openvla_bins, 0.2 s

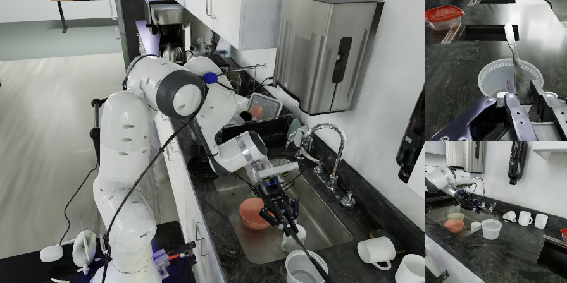R 230 263 911, 33 77 -54, -94 21 -27, 19. Camera 841, 0 -85 -53

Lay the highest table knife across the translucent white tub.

128 129 128 128 129 128 1
